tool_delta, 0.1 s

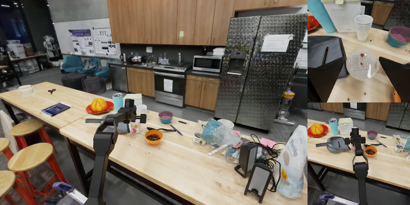R -153 559 917, 9 62 78, 99 1 -12, 86. Camera 660, -1 42 91, 100 3 0

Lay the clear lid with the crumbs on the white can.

R501501496500500500501
